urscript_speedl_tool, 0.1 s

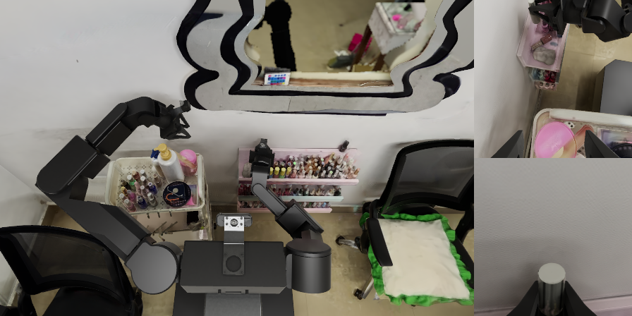R 123 1034 719, 14 22 97, 99 -1 -14, 16. L -165 800 610, 62 77 13, 19 2 -98, 42. Camera 1218, 1 85 53, 100 -1 0

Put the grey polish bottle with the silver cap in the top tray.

speedl(in_tool([0.097, -0.154, -0.087, 1.19, -0.02, -0.21]), a=5) # right
rq_move(254) # right
speedl(in_tool([0.054, -0.013, 0.107, -0.39, 0.00, 0.47]), a=5) # left
rq_move(149) # left
